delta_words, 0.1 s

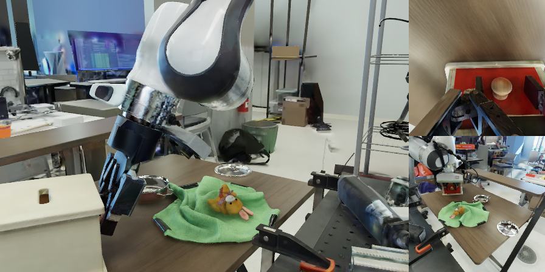R -155 259 503, -37 91 -18, 41 -1 -91, 50. Camera 315, 0 24 97, 100 0 0

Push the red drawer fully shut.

R left 5 down 3 away 2 tipleft 1 close 1
